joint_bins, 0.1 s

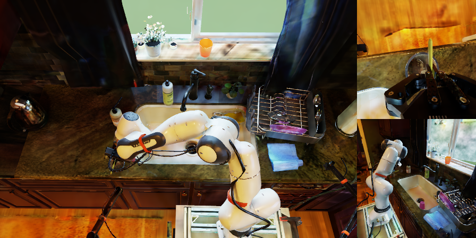R joints 24 35 42 -109 4 146 58, 254 629 94, -29 34 -89, 12 94 32, 6. Camera -267 269 1423, 52 3 -86, 5 -100 0

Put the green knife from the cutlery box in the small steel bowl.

128 129 127 128 128 129 128 0
